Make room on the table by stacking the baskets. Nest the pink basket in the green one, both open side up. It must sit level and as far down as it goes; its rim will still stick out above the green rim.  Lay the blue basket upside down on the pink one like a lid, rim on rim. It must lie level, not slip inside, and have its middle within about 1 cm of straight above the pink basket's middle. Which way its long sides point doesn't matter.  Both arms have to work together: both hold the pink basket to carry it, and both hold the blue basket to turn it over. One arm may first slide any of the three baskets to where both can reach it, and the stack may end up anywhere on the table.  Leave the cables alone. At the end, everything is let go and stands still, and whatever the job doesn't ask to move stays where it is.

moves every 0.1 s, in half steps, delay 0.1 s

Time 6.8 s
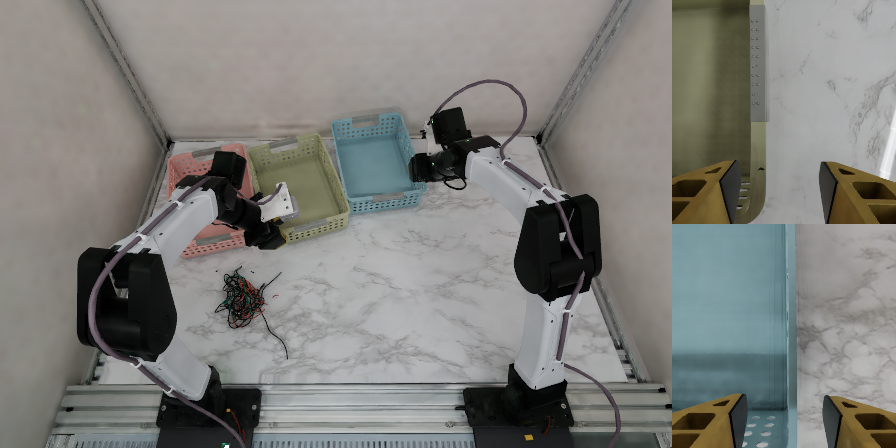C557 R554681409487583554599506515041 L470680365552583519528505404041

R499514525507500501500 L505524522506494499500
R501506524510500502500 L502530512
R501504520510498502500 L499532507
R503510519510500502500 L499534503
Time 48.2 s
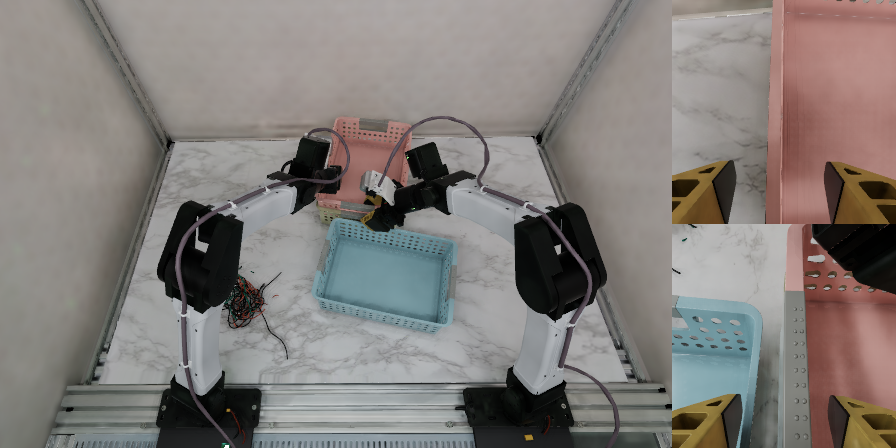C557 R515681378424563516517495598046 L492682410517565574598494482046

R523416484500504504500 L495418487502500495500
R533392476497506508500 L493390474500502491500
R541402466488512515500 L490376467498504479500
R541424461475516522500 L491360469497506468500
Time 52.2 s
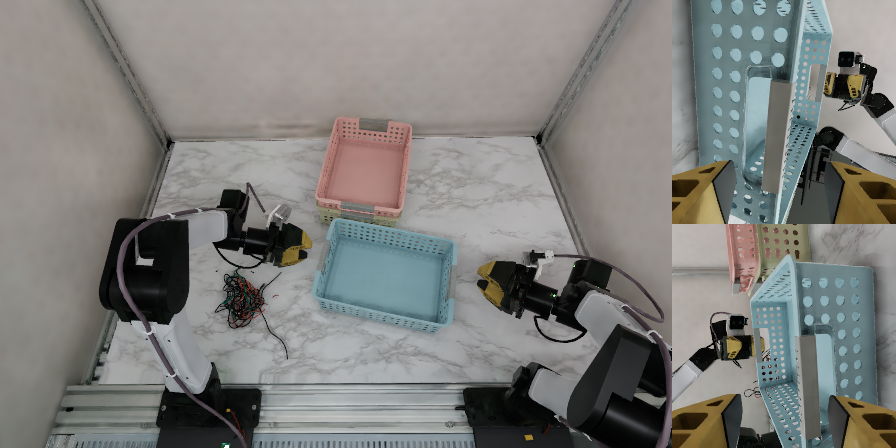C557 R574679337421528554525596486046 L485684354595530498530405502046

R489496492506496508500 L489460517511496487500
R492496493505496506500 L492464515511498490500
R494496496504498503500 L497468511512500492500
R496498497 L500472509512500496500
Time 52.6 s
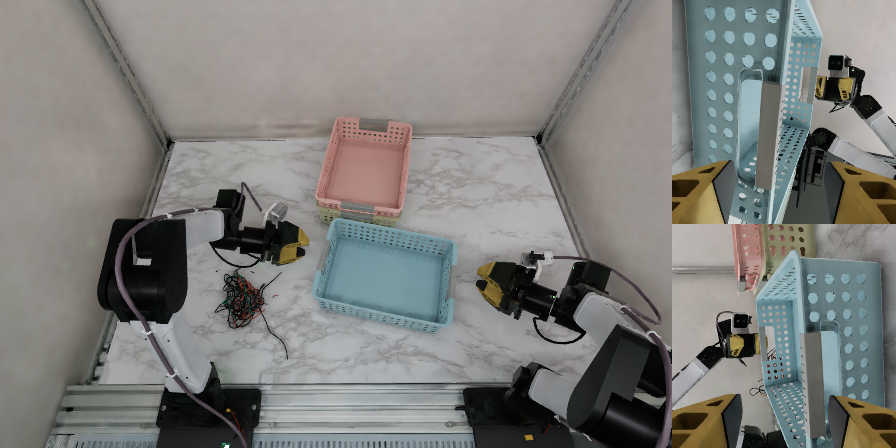C557 R573679336420525554522597488046 L484682355597526499526404502046

R496502497 L500480504508500498500
L499486503
L499488503
L499494503
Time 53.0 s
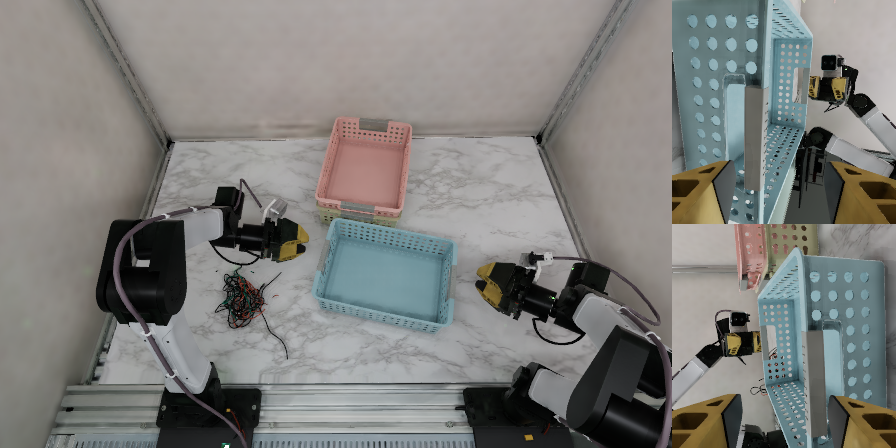C557 R573679336420524554522597489046 L484680355597524500524403499046

L499498503
hold
hold
hold
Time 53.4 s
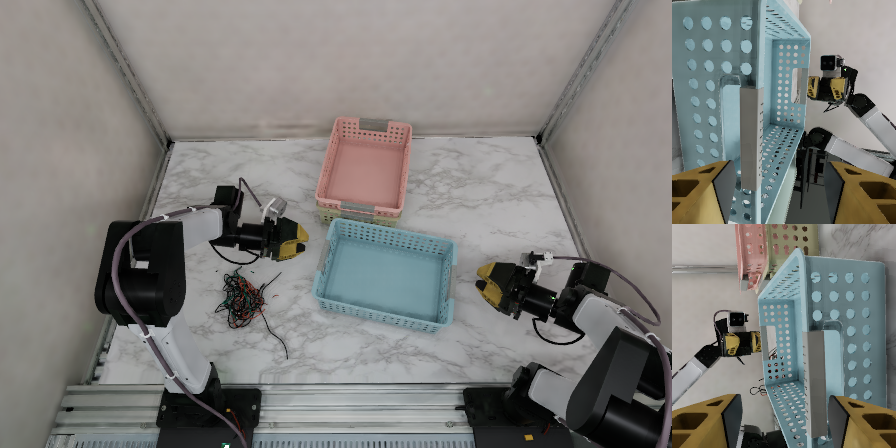C557 R573678336420524555522597489046 L484679356597524500524403498046

R492516502501490506508 L507516501498506496508
R481532503504480512508 L517530498497510490508
R473540505504470516505 L524542494494516483500
R471532510513466516500 L530558484485520480500
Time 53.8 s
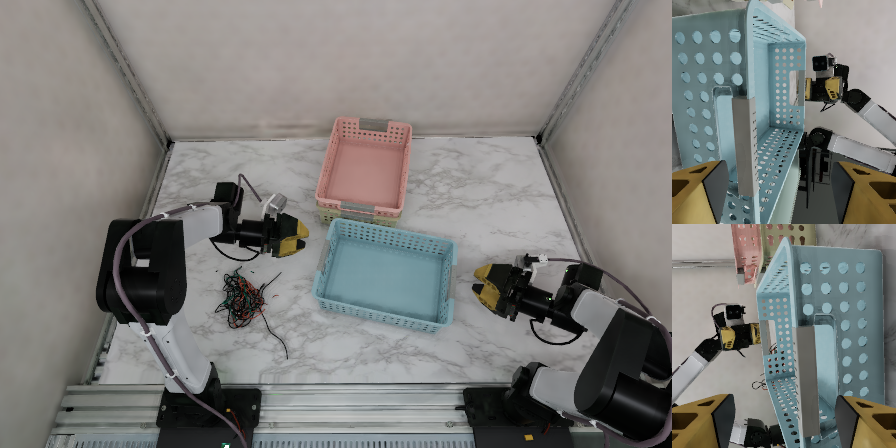C557 R571683335416522549517597486054 L484678358597522500522403493054

R473510518523466515500 L537554476483524480500
R469500514523468518500 L544540468485524479500
R473492500515478512500 L534526466486518485500
R473484496509490509500 L531520464484510490500
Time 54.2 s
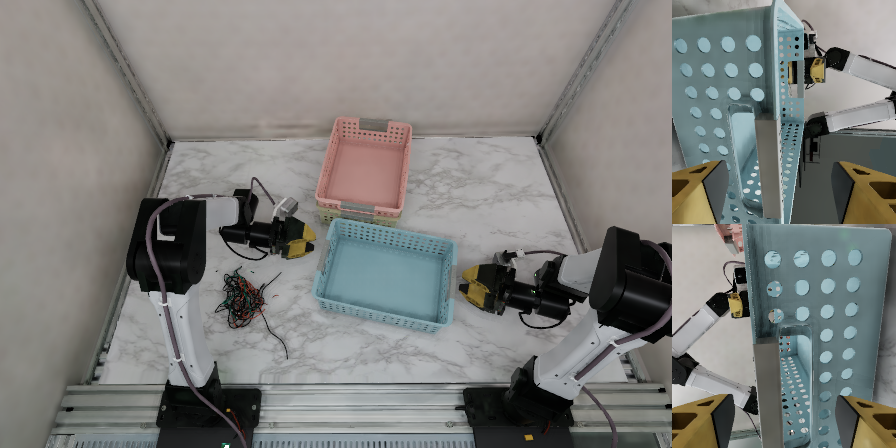C557 R567689338407513534512599494054 L489684358598514489513401492054

R473478496505498504500 L528518467482506496500
R473484500 L530520471483504498500
R480492508 L529516474486504498500
R486500521496502505500 L528508481488502499500
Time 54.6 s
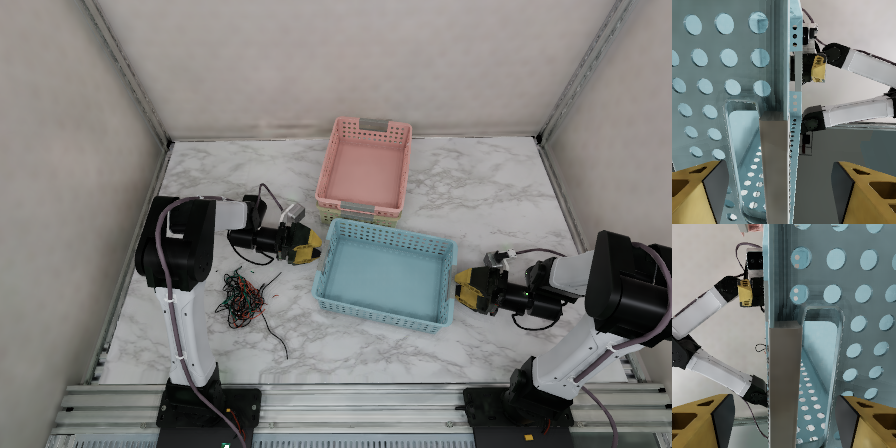C557 R562687336405510531511599499054 L492686355598511486511401495054

R493502522494502505500 L521502489492502497500
R498496521 L516504487490502498500
R501492520 L512506489490502498500
R506492512501504502500 L503508485490500498500
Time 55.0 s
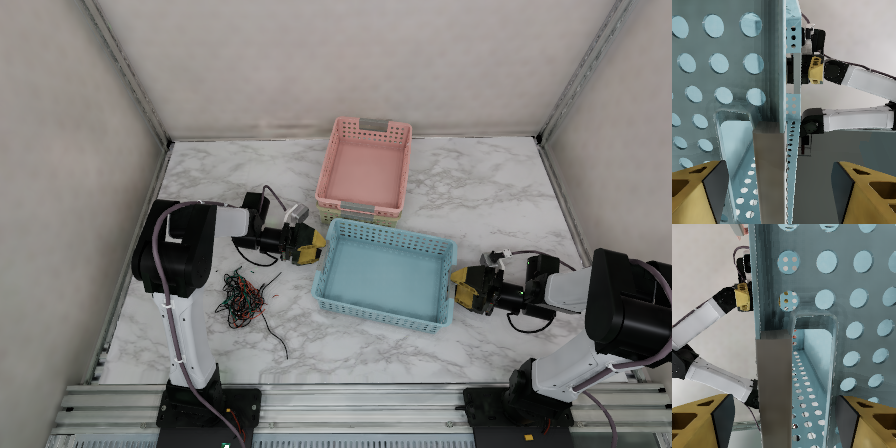C557 R561688337406510532510599496054 L494686356599511487510401495054

R511494503501506502500 L498508483488498499500
R512494501501506502500 L496506484491498500500
R508496503 L499506485491500500500
R505496502 L500506487491500500500
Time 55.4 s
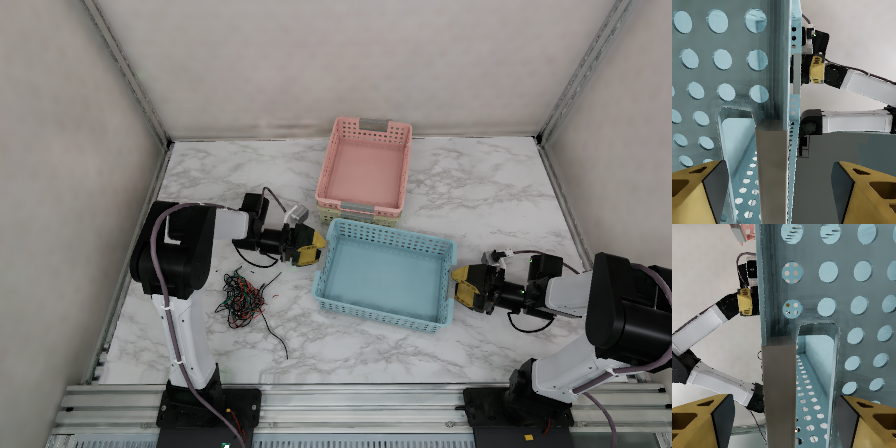C557 R561687337406510533509599496054 L494686355599511487510401496054

R503496501 L499508485491500500500
R503496501 L500508487491500500500
R503496501 L500508487491500500500
R503496501 L500506487491500500500
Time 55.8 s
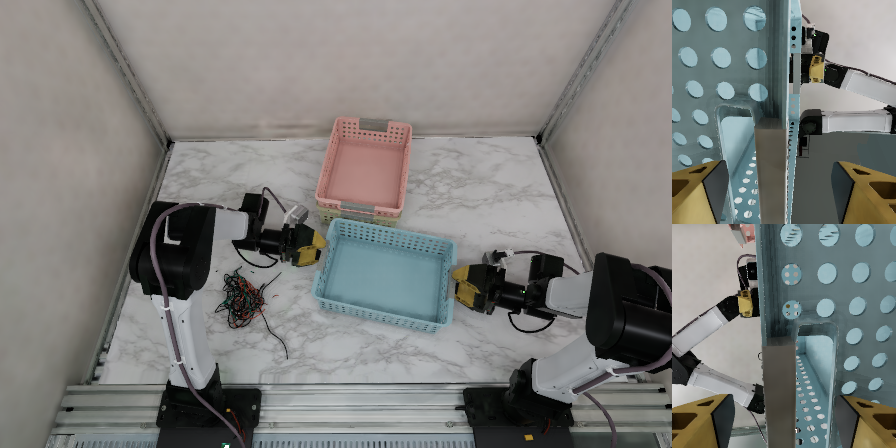C557 R562687338406510534509599495054 L494686355599511487510401497054

L500504491
L502502495
hold
hold
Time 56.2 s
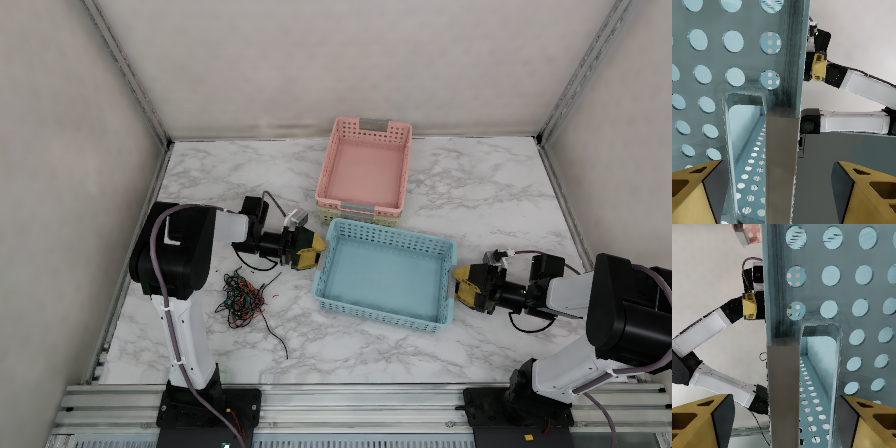C557 R562687338406509534508600496054 L494687353599510487510401500054

hold
hold
hold
R500500500500500500460 L500500500500502500460
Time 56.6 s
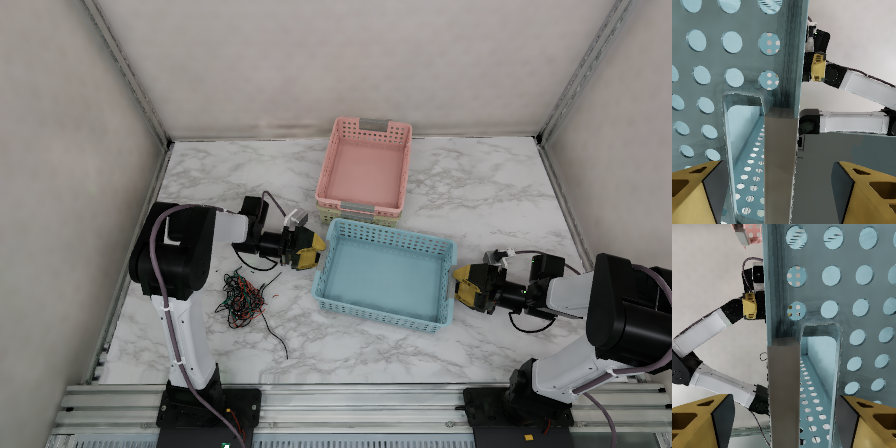C557 R562687338406509534508600496054 L494687354599510487510401500054

R500500500500500500460 L500500500500500500460
R500500500500500500466 L501500502502500499467
R500500500500500500486 L501500502502500499486
R500502500500500500487 L501500502500500500487
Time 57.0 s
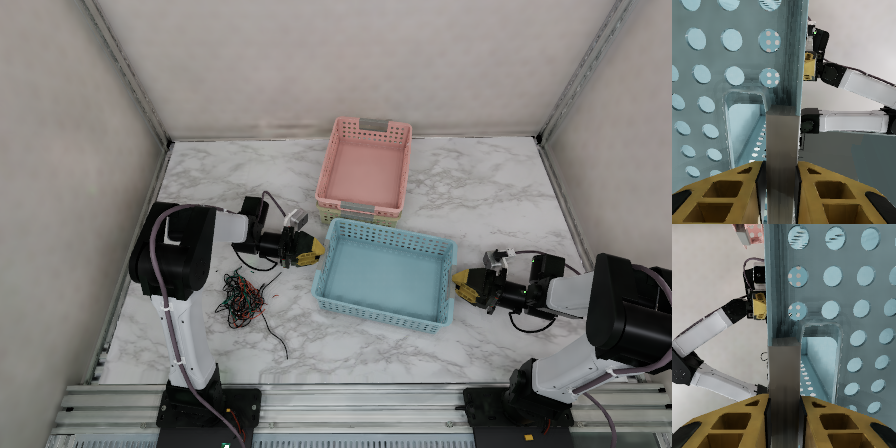C557 R562687338406509534508600496015 L494687353599510487510400500014

R500502500500500500487 L498502501500500500487
R500502500500500500487 L500502500500500500487
L499502503
L501502502
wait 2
R501478493502502499490 L501478497
R503456487502504499490 L502454490
R503416485505506497490 L502414483504502500490
R504390482505506497490 L501386475507502501490
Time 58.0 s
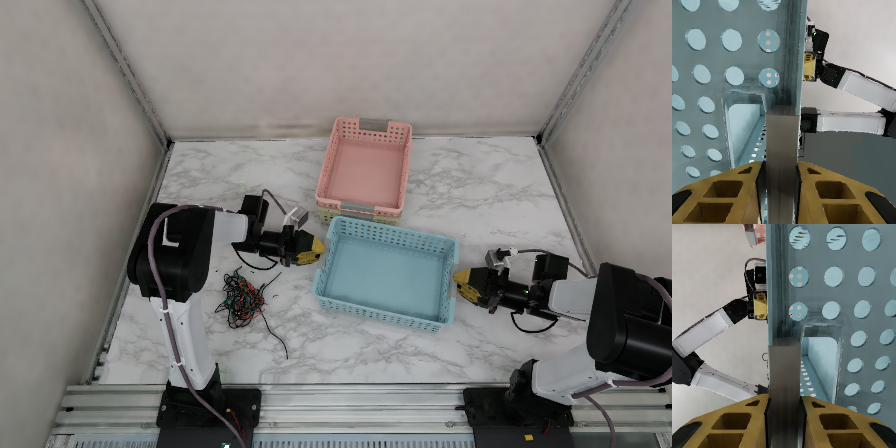C557 R562683337407509535509600499014 L494683353599508487508400497014

R503396489514504493490 L500390473516502501490
R505408502525502487490 L499404480527502500490
R506422512534500483490 L498420488538502499490
R508428520540498477490 L497428490544502498490
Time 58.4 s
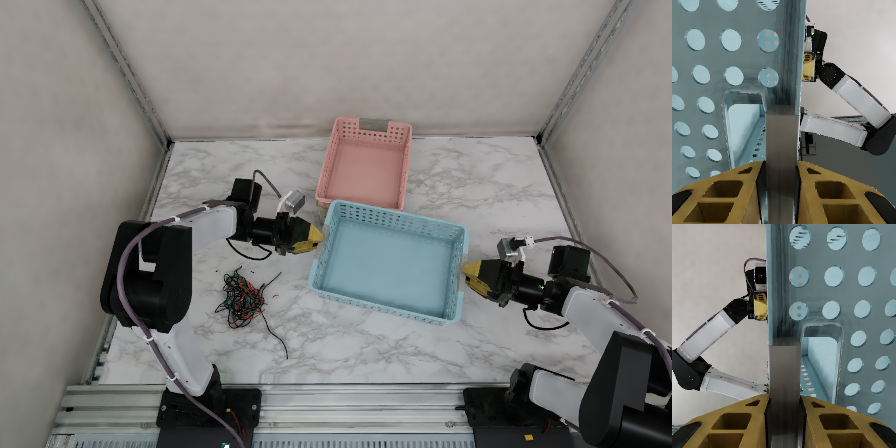C557 R562666334407506537511599511014 L494666351599508487506401485014

R507428528547498473490 L497432495550502497490
R506430533551496472490 L496432500556500496490
R506438537552496469490 L496438505557500498490
R504440543553496468490 L495440512560498498490
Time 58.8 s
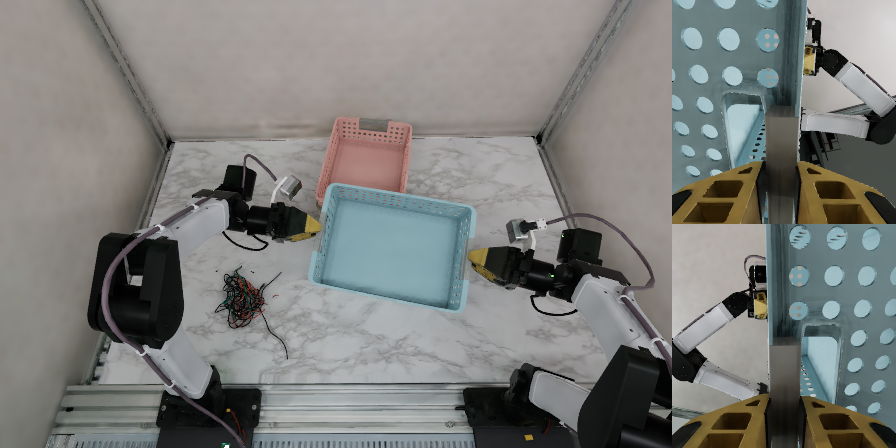C557 R562655337406503535515593533014 L493655351599506488501407463014

R503448550555496467490 L495444521561496500490
R502456553555496467490 L494448523561496500490
R502462560558496468490 L494452532564494501490
R503462566561498466490 L494452541565494500490
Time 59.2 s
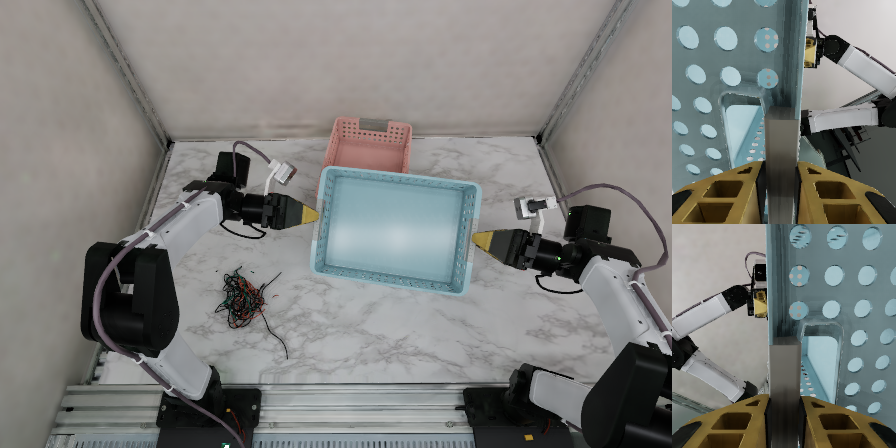C557 R562645342405501531519581555014 L493647353599505489498419442014

R498468571561498466490 L492454549568492501490
R497470573565498464490 L491454556570492500490
R496474579568500465490 L491458565572492501490
R496480583568500467490 L492466572572492501490
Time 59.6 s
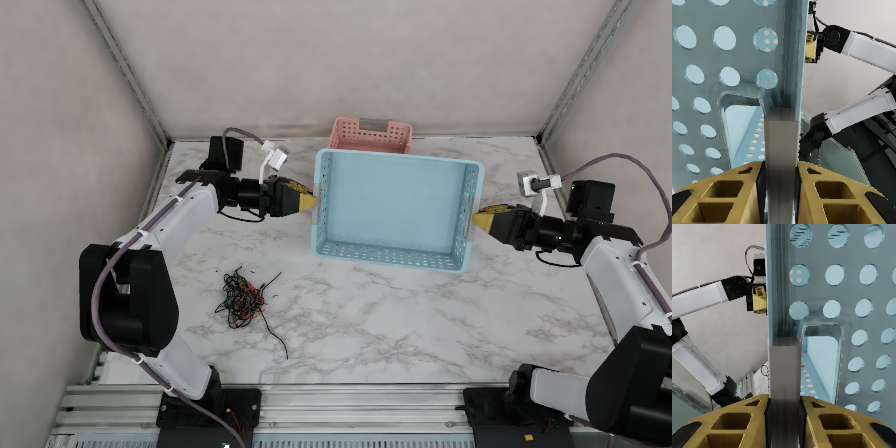C557 R561638349404500527521563575014 L492640358600505492497437422014

R497488585567502468490 L491476579570492500490
R494490589566502471490 L490482582569490498490
R493492591567502472490 L487486583570490500490
R492492594569504473490 L487486588572490499490
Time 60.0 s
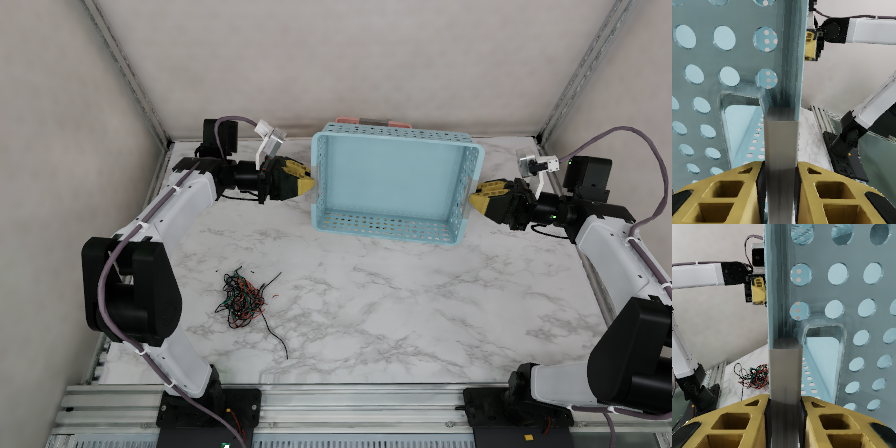C557 R560635358403500523521539590015 L491636366600505495497461408014

R491494597569504473490 L486488591572490499490
R489494596570504475490 L484492591572490499490
R487496597571504477490 L482494592572488501490
R487500597572506479490 L484498591572488501490
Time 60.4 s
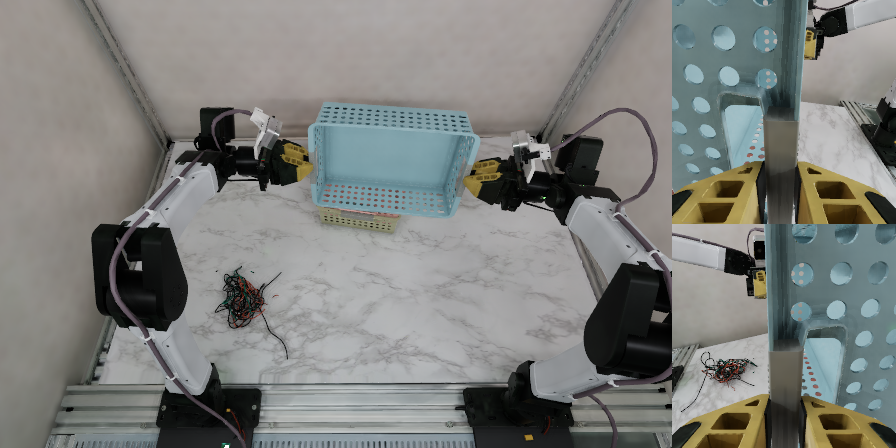C557 R559635368402500519519511598014 L490634376600503497497489401014

R487506597570506479490 L484504591571488502490
R487506597571506481490 L482506592571488502490
R487506597571506481490 L481510591571488502490
R485510593572508483490 L482514588571486502490
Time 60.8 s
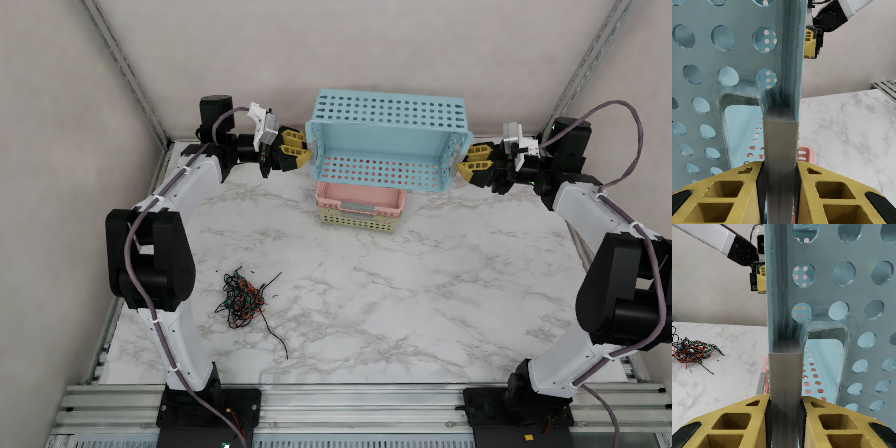C557 R558636379401500516516483597014 L489635386600502498498518402014

R484514591570508484490 L481520586571486502490
R486518591571508486490 L483526585571486502490
R486518591571508486490 L482528583572486504490
R487518588572510487490 L483530581572486504490
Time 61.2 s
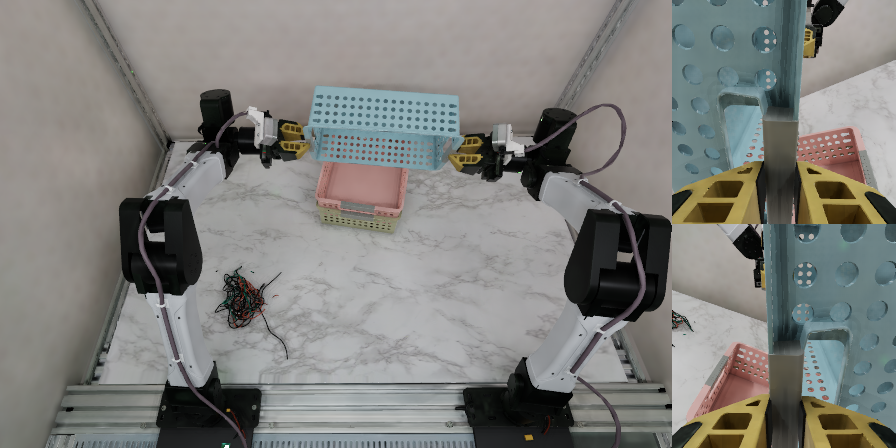C557 R557640388401500514512455589014 L487639395600501500499545411014

R487520583572510487490 L483534576570486505490
R488524581571510488490 L484540574569484503490
R488528578571510488490 L485548571567484504490
R488530573569510489490 L486552568567484504490
